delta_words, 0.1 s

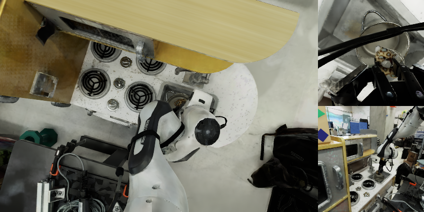R 91 844 29, -8 98 20, -93 -1 -36, 27. Camera 887, 0 100 4, 100 0 0

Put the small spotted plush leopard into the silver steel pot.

R down 17 tipaway 0 close 27
